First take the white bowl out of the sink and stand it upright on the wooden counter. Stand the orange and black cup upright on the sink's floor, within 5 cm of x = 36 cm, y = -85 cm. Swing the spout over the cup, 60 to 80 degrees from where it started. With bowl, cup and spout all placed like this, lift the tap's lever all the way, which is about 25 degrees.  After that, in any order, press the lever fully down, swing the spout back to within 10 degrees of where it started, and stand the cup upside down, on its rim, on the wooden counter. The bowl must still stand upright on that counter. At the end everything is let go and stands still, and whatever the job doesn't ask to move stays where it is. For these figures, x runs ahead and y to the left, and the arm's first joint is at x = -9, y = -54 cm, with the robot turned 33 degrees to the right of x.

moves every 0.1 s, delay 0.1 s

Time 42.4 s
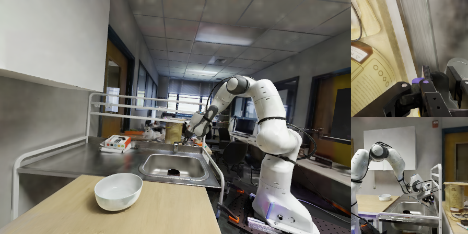C503 R526574540474584548475542413024e594458435

R499499501501500499476
R499499501501500499476
hold
hold
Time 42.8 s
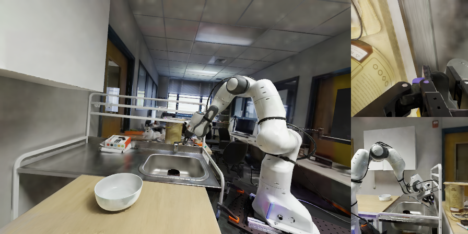C503 R526574540474583549477544413023e594458435

hold
hold
R498498501500502498490
R498496501499502495490
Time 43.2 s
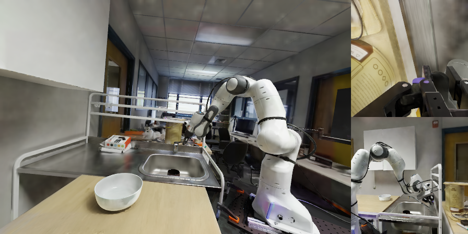C503 R526574540475583549477544413023e593458434

R497492501499501488490
R496488501498501481490
R493483501498501476490
R490479501498501474490
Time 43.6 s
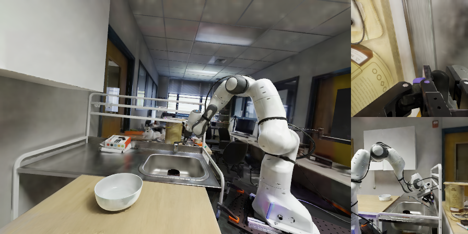C503 R526574540486587548482545413022e591458433

R489480501499500476490
R488482501499500479490
R487485501499500482490
R487486501499500484490
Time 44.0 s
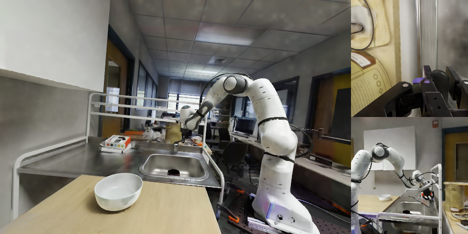C503 R525569540508588547494547412022e586458430

R486487501499500485490
R486488501499500485490
R486489501499500487490
R487491501499500490490
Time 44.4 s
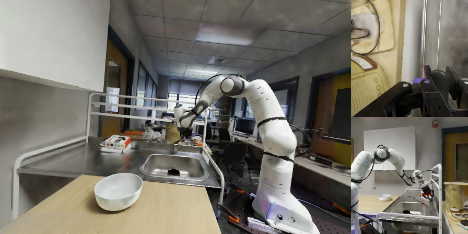C503 R525567540523586546501547412022e582461430

R486492501499498494490
R486492502499497497490
R486492502499497499490
R485492502499496500490
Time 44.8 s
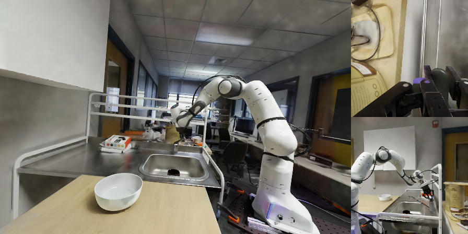C503 R525567540530584545502546411022e579463431

R485492502499496500490
R485492502499496500490
R485492502499496500490
R485492502499496501490
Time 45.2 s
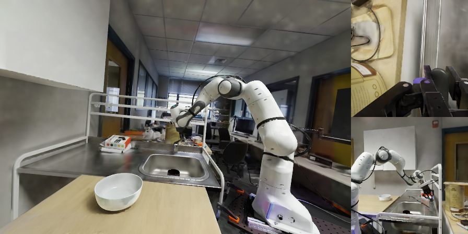C503 R525567540531584545502546411022e579463431

R485492502499496501490
R485492502499496501490
R486494502500496503490
R487495502500496506490
R490498501501496513490
R492502501501496520490
R494505501502496528490
R496508501502497533490
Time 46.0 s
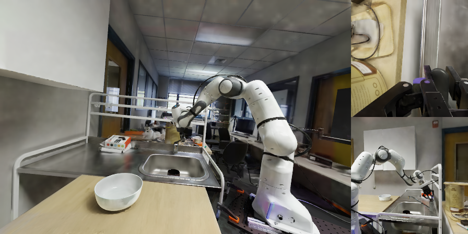C503 R525567540525585546501547412022e581462431

R496508501502497534490
R496507501502498533490
R495505501502498528490
R495502501502499524490
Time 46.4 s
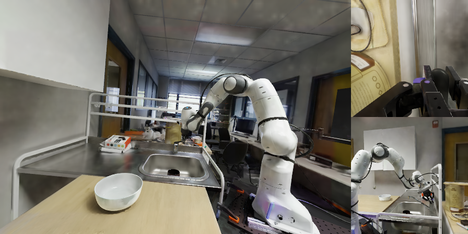C503 R527573540498588547487547412022e588458431

R494500501502499520490
R494498501501499519490
R494498501501499518490
R495500501501500518490
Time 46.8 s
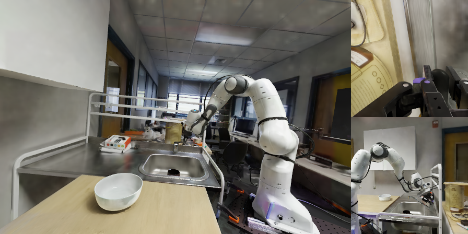C503 R526574540484586549481546413022e591458433

R496501501501500518490
R497503500501500517490
R498504500500500515490
R499505500500501513490
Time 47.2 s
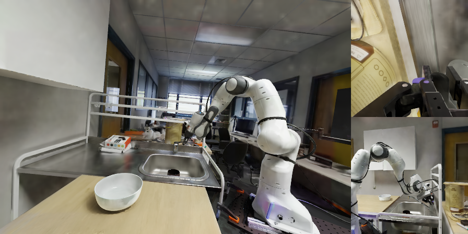C503 R526574540473583550476544414023e593458435

R500505500499501509490
R500505500499501507490
R500505500499501505490
R500505500499501504490
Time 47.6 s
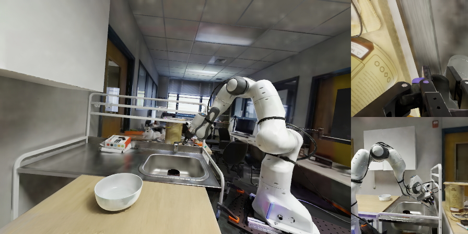C503 R526574540468580550474543414024e595459437

R500505499499501504490
R500505499499501503490
R500505500499501503490
R500505499499501503490
R500503500499501502522
R500501500500500500522
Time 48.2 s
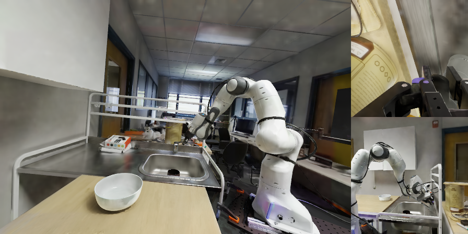C503 R526574540468580550473543414024e595459437

R503494495500500500522
R506487490500500499515
R513470476499501500506
R520453463498504500500
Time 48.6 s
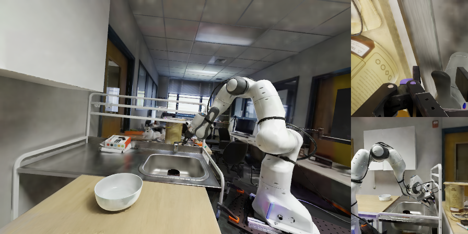C503 R525572541467580551472543414046e596457434

R517454448495512501509
R516464446494514501509
R509473437491521502507
R508485446491518502500
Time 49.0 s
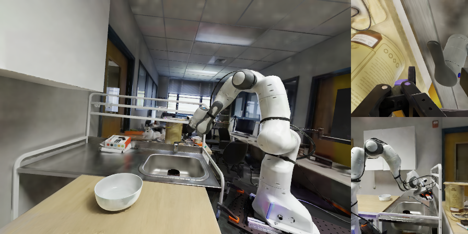C503 R524560531470580553460540417055e598451424

R502490443489525504500
R505495456492520502500
R500496449490527504500
R496495442488534506500
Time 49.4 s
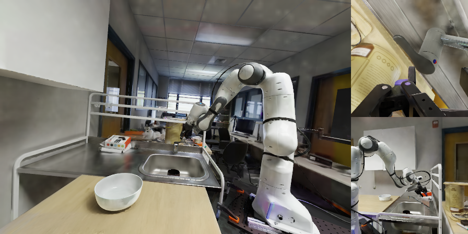C503 R521557521476582552442531425055e599447415

R491493433486540507500
R487491428485543508500
R485490426484544508500
R485490428484544508500
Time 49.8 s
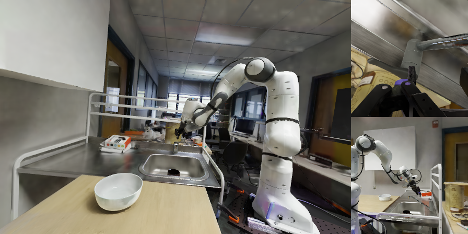C503 R513554502489587548411513456055e601445408

R485491431484544508500
R489508446486538506500
R493524460488532505500
R502540482491520501500
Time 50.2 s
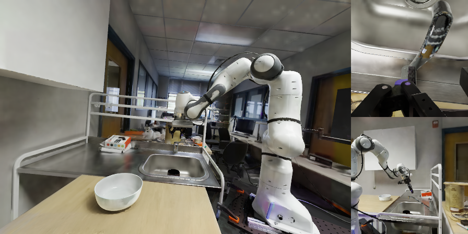C503 R505553486496592539400499494055e599444405

R507551497493511499500
R508546504495505497500
R506537505496501498500
R505526504497500499500
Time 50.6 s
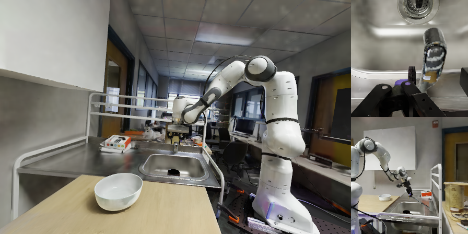C503 R506563485500593536400499504055e595446407

R504518502497499499500
R505512500497499499460
R505508498497498499460
R505507497497498499460
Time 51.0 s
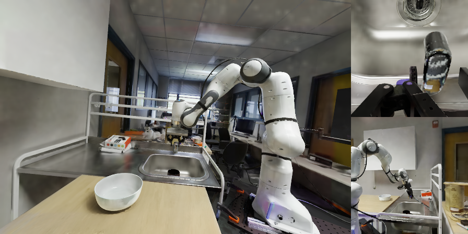C503 R506567487501593536400499505042e592447409

R506506496497498499460
R506507496497498499467
R506507496497498499474
R506507496497498499474
